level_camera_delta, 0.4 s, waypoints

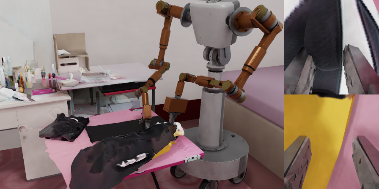R 35 884 1746, 7 77 -64, -9 64 76, 25. L 178 796 1699, -22 96 -20, 73 30 62, 15. Base. Camera 929, 0 34 94, 100 0 0

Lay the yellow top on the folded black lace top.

R497504503501501500499 L500500501500499500485 B500500500
